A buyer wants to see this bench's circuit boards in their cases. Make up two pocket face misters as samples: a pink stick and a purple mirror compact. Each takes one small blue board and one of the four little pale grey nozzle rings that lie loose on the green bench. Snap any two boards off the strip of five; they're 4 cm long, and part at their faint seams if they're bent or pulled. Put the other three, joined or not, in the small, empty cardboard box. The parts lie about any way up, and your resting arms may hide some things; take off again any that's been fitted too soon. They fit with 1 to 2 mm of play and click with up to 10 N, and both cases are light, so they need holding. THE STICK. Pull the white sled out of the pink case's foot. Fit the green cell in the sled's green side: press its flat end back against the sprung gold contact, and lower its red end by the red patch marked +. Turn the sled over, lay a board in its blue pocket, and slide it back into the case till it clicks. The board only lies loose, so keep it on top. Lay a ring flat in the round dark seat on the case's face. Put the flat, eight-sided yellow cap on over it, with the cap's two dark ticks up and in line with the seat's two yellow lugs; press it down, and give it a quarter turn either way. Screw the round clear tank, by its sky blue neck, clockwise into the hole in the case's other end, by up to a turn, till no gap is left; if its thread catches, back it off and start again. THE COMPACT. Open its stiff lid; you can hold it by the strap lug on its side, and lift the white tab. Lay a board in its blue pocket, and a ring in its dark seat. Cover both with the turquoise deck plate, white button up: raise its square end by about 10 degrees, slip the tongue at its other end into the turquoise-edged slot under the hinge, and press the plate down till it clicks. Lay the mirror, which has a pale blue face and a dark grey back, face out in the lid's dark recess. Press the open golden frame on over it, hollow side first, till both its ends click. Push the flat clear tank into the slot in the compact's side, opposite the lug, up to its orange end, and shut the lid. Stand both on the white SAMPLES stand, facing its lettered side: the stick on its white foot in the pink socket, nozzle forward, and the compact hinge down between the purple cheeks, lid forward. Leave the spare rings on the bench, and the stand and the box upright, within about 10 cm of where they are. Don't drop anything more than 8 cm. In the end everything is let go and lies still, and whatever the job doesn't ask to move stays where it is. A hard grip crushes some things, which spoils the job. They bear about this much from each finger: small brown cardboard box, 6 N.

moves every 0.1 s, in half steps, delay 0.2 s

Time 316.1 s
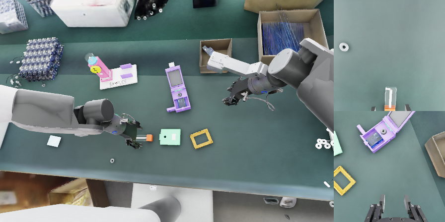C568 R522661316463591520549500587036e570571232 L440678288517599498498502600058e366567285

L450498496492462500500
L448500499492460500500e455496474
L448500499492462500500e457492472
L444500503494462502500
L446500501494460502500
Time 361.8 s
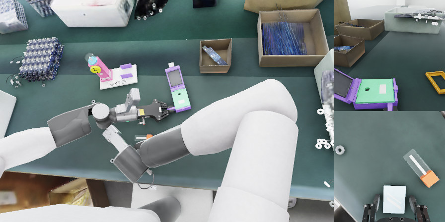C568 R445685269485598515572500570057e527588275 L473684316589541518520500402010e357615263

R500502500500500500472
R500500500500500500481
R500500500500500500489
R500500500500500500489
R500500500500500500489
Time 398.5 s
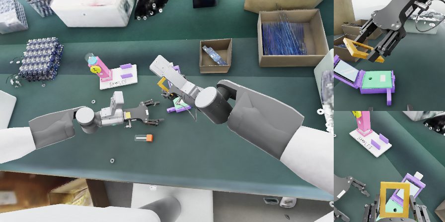C568 R474655330451563560572489569055e564588240 L461679313589541520522500402068e348605263

R505532520511530513490
R505530522511532513490
R500522508504518508490
R498518508504514508490
R507514518508520510490
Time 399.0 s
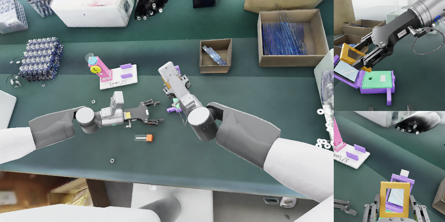C568 R476661335464551578589493546054e561598240 L461679313589541520522500402068e348605263

R503520514506520508490
R498514506502512504490
R498508506502508504490
R502506510504510506490
R502510510504512506490e486526497
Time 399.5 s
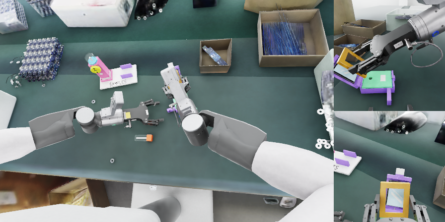C568 R476664338472546584594497533054e557604241 L461679313589541520522500402068e348605263

R502510508504512504490
R502508504502508504490
R500506504502506504490
R502504508502508504490
R500504506
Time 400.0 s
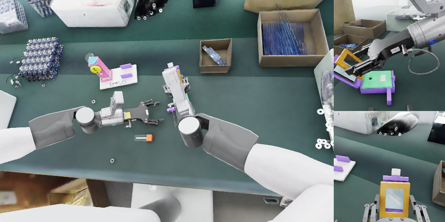C568 R477666340478542588597499525054e555608241 L461679313589541520522500402068e348605263

hold
hold
hold
hold
L502502502500500500463
L506502502500500500463
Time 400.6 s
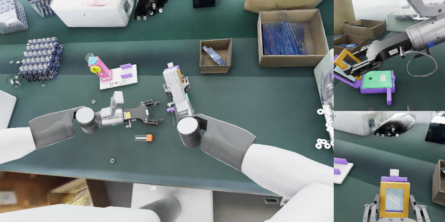C568 R477667341479541589597500522054e554609242 L461679313589541520522500402068e348605263

L512502501500500500474
L516502503500500498492
L516502503
L512502501
L512500501
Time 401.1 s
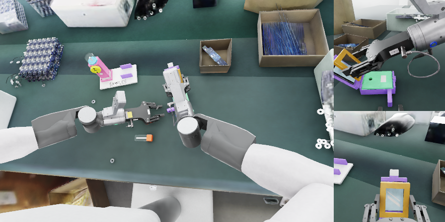C568 R477667341480541589597501522054e554609242 L463680314589541520522500403031e349606264

L514502503
L518502503
L516502503
L514502503
L514504503
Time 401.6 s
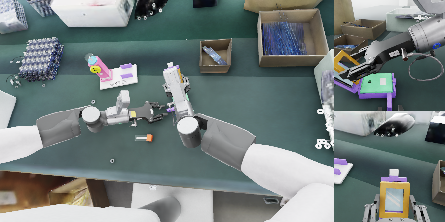C568 R477667341480541589598501522054e553609242 L466681314589541520522500402031e352607265

L516504503
L516502503
L514502503
L514504503
L516506503
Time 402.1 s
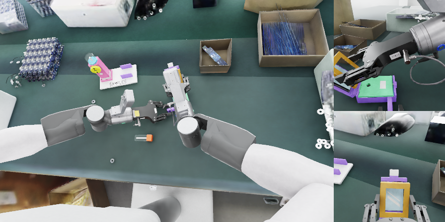C568 R477667341480541589598501522054e553609242 L469682315589541520522500402031e354609266

L516504503
L514504501
L512504503
L508502502
hold
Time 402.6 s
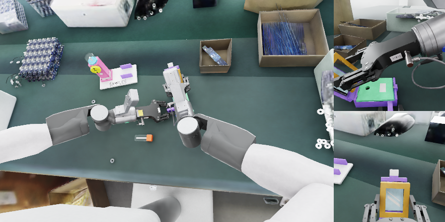C568 R477667341480541589598501522055e553609242 L472683316589541520522500402031e357610267

hold
hold
L502498500500500500469
L502498500500500500469
L502498500500500500482
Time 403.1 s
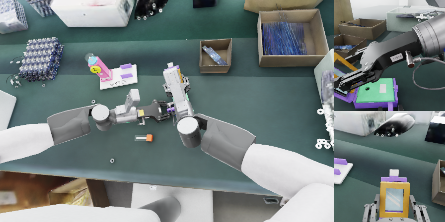C568 R477667341480541589598501522055e553609242 L473684316589541520522500403025e358610267

L502498500500500500491
L502498500500500500491
L500498500500500500491
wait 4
R500504502 L500502500
R500508506500502498490 L500504500
R498510508 L500506500
R496512508 L500506498
